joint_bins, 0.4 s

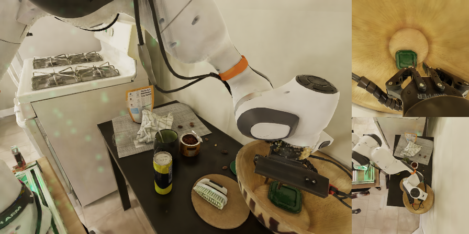R joints -18 41 -19 -98 29 143 -69, 590 -398 72, 18 -2 -98, -23 97 -6, 32. Camera 131 -425 522, 60 60 -54, 72 -70 2

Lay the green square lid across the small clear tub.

125 134 132 131 128 131 128 92
